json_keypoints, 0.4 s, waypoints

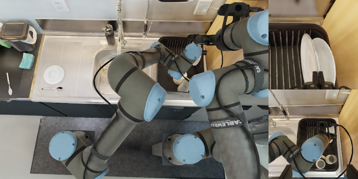R 380 -315 598, 46 1 -89, 0 -100 -1, 88. L 573 -397 191, 47 -34 -81, -19 -94 28, 4. Camera -13 -42 1204, 31 2 -95, 3 -100 -1
{"right": {"points": [325.0, -315.8, 704.5, 380.1, -260.7, 598.6, 379.8, -368.3, 597.1]}, "left": {"points": [516.0, -356.4, 288.7, 570.4, -408.7, 194.6, 575.1, -386.1, 187.8]}}

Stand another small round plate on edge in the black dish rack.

{"left": {"points": [515.9, -356.9, 286.6, 571.1, -407.0, 192.1, 575.0, -388.2, 186.4]}}
